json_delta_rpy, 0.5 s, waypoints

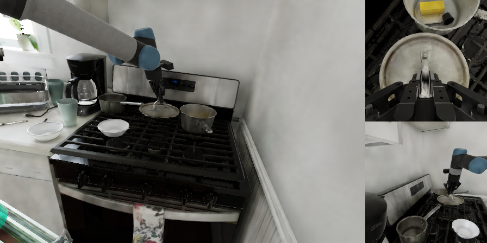R 620 -387 202, 17 -24 -95, -80 -60 1, 12. Camera -242 -554 498, 91 5 -42, 11 -99 11

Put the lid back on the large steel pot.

{"arm": {"position": {"x": 69.8, "y": -128.9, "z": 22.3}, "rotation": {"roll": -0.2, "pitch": -0.2, "yaw": 5.4}, "grip": 0.00}}
